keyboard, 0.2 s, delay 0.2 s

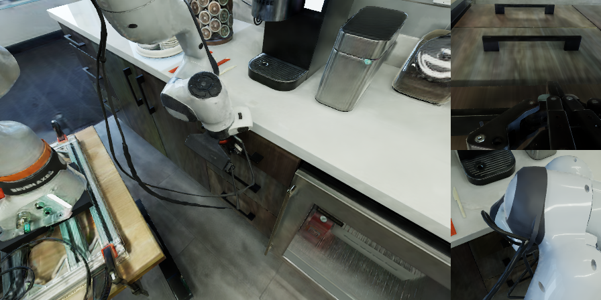R 5 589 494, 17 95 25, -76 -4 64, 0. Camera 451, -2 76 65, 100 2 0

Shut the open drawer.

> d3 w4
